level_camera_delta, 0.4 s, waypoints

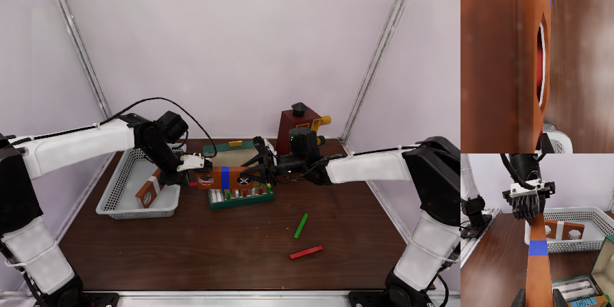R 41 454 472, -98 19 -1, 0 1 100, 21. L -138 501 468, 32 93 16, 1 17 -99, 12. Camera 659, 0 63 77, 100 0 0

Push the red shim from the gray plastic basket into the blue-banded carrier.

R497496497502498502479 L528495502502504493488
